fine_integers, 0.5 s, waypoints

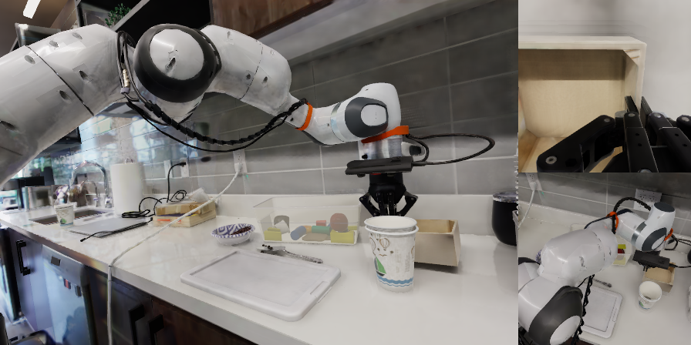R 688 -361 67, -2 -2 -100, 4 100 -2, 6. Camera 11 -502 268, 79 61 -5, 61 -79 -11
68793,-36100,6662,-698,-31222,308,567

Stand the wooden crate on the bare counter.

68635,-35585,6062,-365,-31367,-55,0
